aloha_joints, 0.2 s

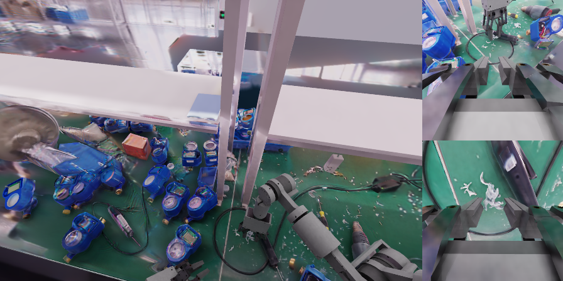R joints 116 -99 -98 -70 3 93 48, 424 -176 60, 0 0 -100, -32 -95 0, 38. L joints 85 83 -3 -99 43 59 -70, 278 24 176, 47 -60 -64, -79 -62 1, 17. Torso joints 88. Base. Camera 106 -2 954, 71 -1 -71, 0 -100 1
[1.480, 1.442, -0.050, -1.736, 0.745, 1.024, -1.215, 0.23, 2.030, -1.721, -1.716, -1.216, 0.059, 1.621, 0.842, 0.52, 0.088, 0.000, 0.000, 0.000]

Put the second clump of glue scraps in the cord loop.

[1.480, 1.442, -0.050, -1.736, 0.745, 1.024, -1.215, 0.25, 2.090, -1.780, -1.723, -1.075, 0.022, 1.548, 0.903, 0.47, 0.088, 0.000, 0.000, 0.001]
